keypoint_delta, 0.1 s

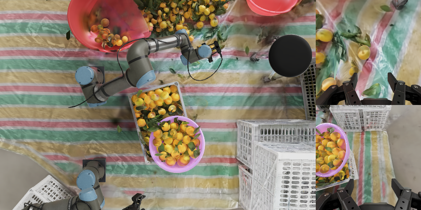R -73 1371 -587, 46 89 -3, -1 -3 -100, 88. L 370 1847 316, 29 95 11, 39 -1 -92, 73. Camera 1990, 0 100 -3, 100 0 0

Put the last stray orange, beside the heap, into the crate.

R500500500 L530533530502499505505499497
